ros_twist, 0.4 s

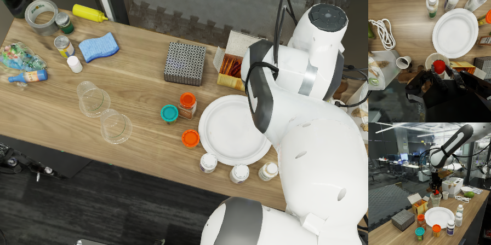R 695 -96 156, 1 -3 -100, 3 100 -3, 36. Camera 259 62 1082, 28 8 -96, 26 -97 0

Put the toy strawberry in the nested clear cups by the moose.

twist: {linear: {x: -0.001, y: 0.002, z: -0.074}, angular: {x: 0.01, y: 0.00, z: 0.01}}
gripper: {position: 0.000}
